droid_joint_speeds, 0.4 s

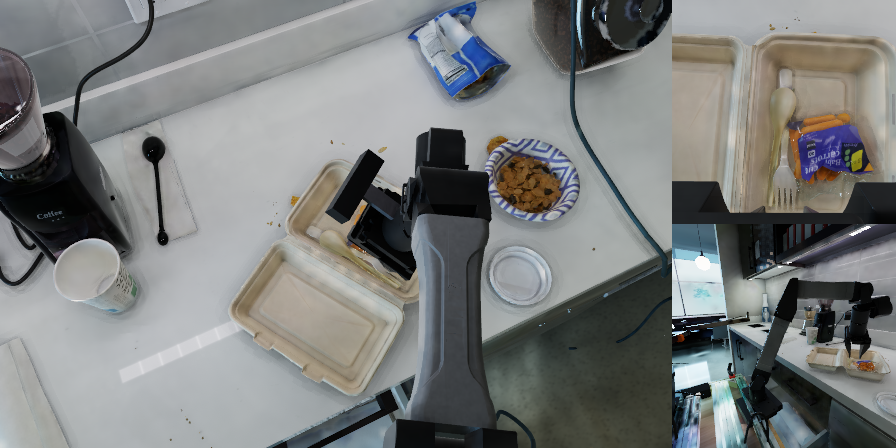R joints -33 113 110 -76 -22 -65, 346 -196 77, 35 22 -91, 55 -83 1, 33. Camera 153 1 776, 37 -19 -91, -46 -89 0

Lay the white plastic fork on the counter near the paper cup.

[0.00, -0.04, -0.39, 0.35, 0.00, 0.02, 0.55]
